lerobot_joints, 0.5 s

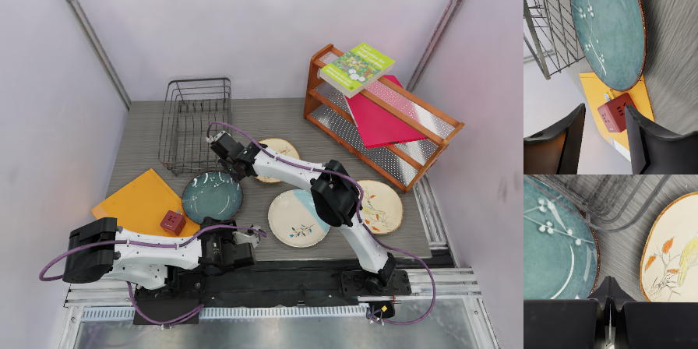R joints 54 130 111 -39 17 9, 355 104 91, 53 24 -81, 59 -79 15, 0. L joints -81 70 31 -44 -55 4, 161 183 103, 82 5 -57, -56 -11 -82, 39. Camera -194 16 980, 52 1 -85, -2 -100 -2
{"right_j1.pos": 54.1, "right_j2.pos": 130.2, "right_j3.pos": 111.4, "right_j4.pos": -39.0, "right_j5.pos": 17.5, "right_j6.pos": 9.1, "right_grip.pos": 0, "left_j1.pos": -81.5, "left_j2.pos": 69.9, "left_j3.pos": 31.2, "left_j4.pos": -44.2, "left_j5.pos": -55.5, "left_j6.pos": 4.1, "left_grip.pos": 45}

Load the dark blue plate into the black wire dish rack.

{"right_j1.pos": 55.0, "right_j2.pos": 133.8, "right_j3.pos": 116.1, "right_j4.pos": -39.9, "right_j5.pos": 18.9, "right_j6.pos": 10.5, "right_grip.pos": 0, "left_j1.pos": -84.5, "left_j2.pos": 74.7, "left_j3.pos": 28.7, "left_j4.pos": -42.5, "left_j5.pos": -59.8, "left_j6.pos": 1.7, "left_grip.pos": 45}
